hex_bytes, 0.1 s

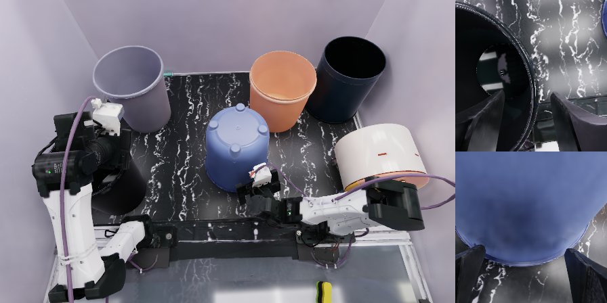R 77 856 333, -32 33 89, 93 -7 36, 88. L -302 621 322, 2 75 66, 99 8 -12, 50. Camera 937, -1 88 47, 100 1 0

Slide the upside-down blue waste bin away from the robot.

8258058AC7F47F97FF01F8008008008008008006E5
